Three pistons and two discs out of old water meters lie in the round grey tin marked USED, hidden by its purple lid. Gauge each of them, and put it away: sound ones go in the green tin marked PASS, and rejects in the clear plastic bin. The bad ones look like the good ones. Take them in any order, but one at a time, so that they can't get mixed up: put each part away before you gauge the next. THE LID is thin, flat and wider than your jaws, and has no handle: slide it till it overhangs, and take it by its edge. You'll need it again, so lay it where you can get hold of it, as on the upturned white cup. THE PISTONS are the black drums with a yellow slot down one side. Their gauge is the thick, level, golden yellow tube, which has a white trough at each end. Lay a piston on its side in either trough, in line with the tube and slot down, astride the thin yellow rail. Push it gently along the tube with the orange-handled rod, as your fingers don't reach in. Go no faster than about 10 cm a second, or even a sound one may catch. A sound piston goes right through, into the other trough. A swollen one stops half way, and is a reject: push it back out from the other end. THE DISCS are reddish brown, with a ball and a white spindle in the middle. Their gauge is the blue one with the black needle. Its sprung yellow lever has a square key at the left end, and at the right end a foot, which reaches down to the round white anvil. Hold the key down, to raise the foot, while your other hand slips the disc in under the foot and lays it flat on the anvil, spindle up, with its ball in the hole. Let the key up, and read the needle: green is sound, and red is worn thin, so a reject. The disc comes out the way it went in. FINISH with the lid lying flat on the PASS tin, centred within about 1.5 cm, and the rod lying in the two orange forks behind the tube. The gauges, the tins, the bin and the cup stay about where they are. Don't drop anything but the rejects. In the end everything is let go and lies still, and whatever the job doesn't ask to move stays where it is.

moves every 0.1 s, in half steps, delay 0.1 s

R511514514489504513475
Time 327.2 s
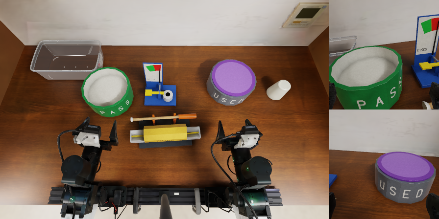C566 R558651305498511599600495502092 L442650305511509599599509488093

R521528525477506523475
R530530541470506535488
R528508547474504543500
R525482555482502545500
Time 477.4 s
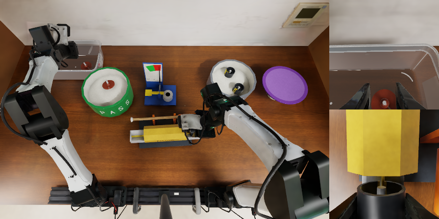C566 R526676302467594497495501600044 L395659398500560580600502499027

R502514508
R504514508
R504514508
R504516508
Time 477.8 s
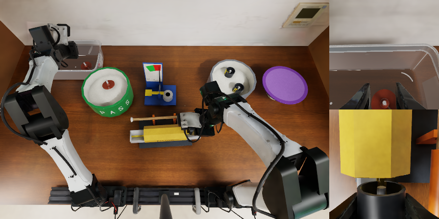C566 R526676304467594497495502600044 L395659398500560580600502499027

R504516508
R506516502494498498490
R506516496
R508516490
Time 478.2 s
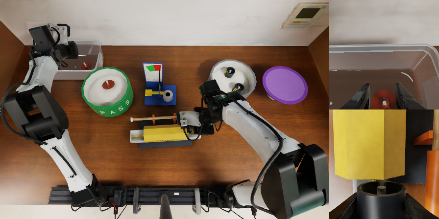C566 R525676305467594497495502600044 L395659398500560580600502499027

R507518486498500500490
R507520482
R507520476498498500490
R507518482
R507516486
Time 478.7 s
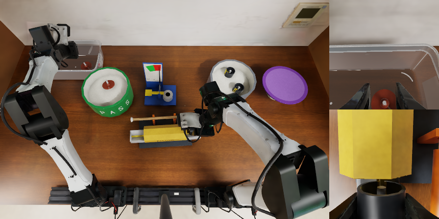C566 R526676303467594496495502600044 L395659398500560580600502499027

R507516488
R505516488
R505516488
R505514488
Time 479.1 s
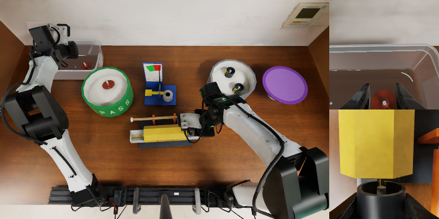C566 R526677303467594498495501600044 L395659398500560580600502499027

R505514488
R503514488
R503514488494500498490
R503514488494500498490
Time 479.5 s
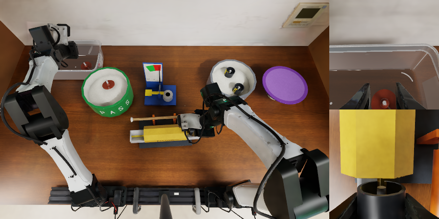C566 R526677303466594498494500600044 L395659398500560580600502499027

R503514488494500498490
R503514488494500498490
R503514488494500498490
R503514488492500498490
R503514488492500498490
R503514488492500498490
R504514490492500498490
R504514490492500498490
R504514490494500498490
R502514492494502498490
R504512492494502498490
R504514490492500498490
R502502494496500498490
R502490498500500498490
R502484502502500500490
R502476504
R500472508506500500490
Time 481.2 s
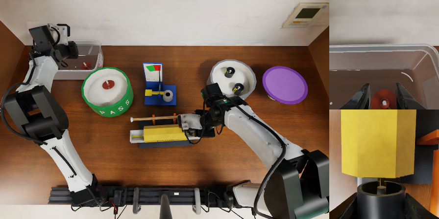C566 R526677303466594499494499600044 L395659398500560580600502499027

R499468520510502502490
R499468522510502502490
R499468522510502502490
R499468522510502502490
R497468522512502501490
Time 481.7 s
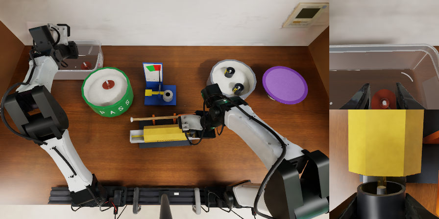C566 R526677302466594496494502600044 L395659398500560580600502499027

R497468524512502501490
R497470524512502501490
R499478520510502502490
R500488510
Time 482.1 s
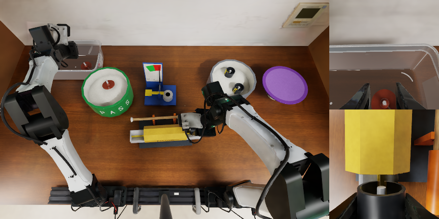C566 R526674304466594500494498600044 L395659398500560580600502499027

R500496504
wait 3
R500508500496500500490
R500516500492500498490
R500524500490500498490
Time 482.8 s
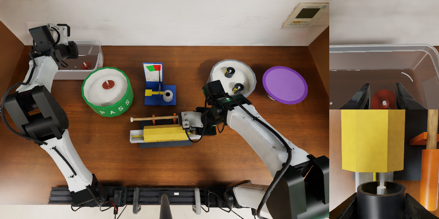C566 R526672305466594502494496600044 L395659398500560580600502499027

R502532498488500497490
R504534496486500497490
R504532496486500497490
R502526496490500496490
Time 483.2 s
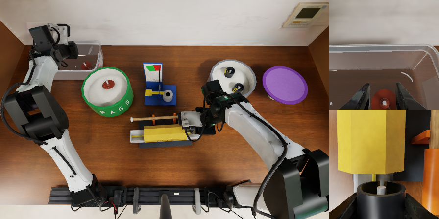C566 R526675305467594499494499600044 L395659398500560580600502499027

R502520494492500498490
R502518490494500498490
R501518488494500498490
R503518482492500498490
R503518478492500498490
R503518476492500498490
R503518472492500498490
R502518468492500498490
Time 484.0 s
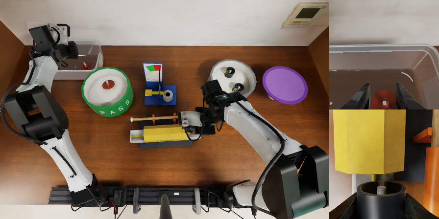C566 R526676305467594498495501600044 L395659398500560580600502499027

R504518468492500498490
R504518468492500498490
R504518468492500498490
R502518468492500498490
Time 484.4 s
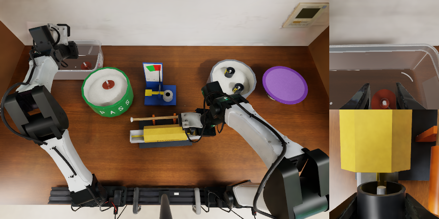C566 R527676303467594498495501600044 L395659398500560580600502499027

R502518468492500498490
R503518472492500498490
R503520474492498498490
R501520482494498498490
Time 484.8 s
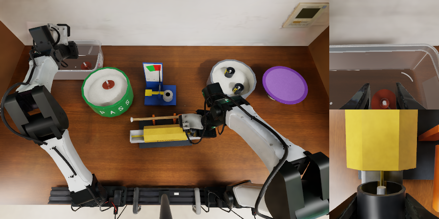C566 R527675302467594498496501600044 L395659398500560580600502499027

R501522488
R500522492496498500490
R500522498
R500522494
R500522490
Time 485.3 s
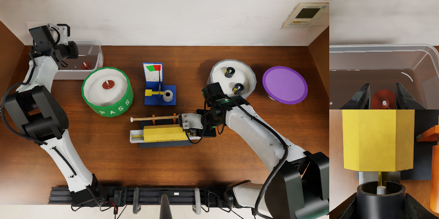C566 R527675303467594499496500600044 L395659398500560580600502499027

R500522490
R500522490
R498522490
R498522490
R500520490
R501516488
